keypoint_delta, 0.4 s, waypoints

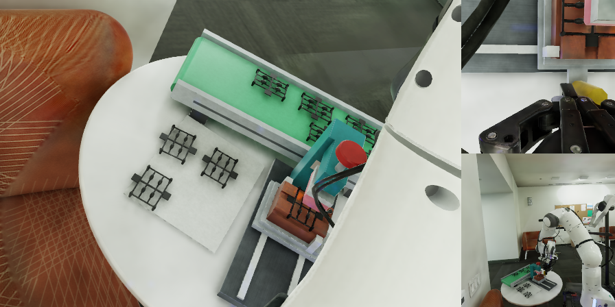R 470 643 496, -16 97 18, 33 -12 94, 0. Camera 702, 30 69 66, 92 -40 0

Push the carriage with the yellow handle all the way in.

R501496506498499501495501492
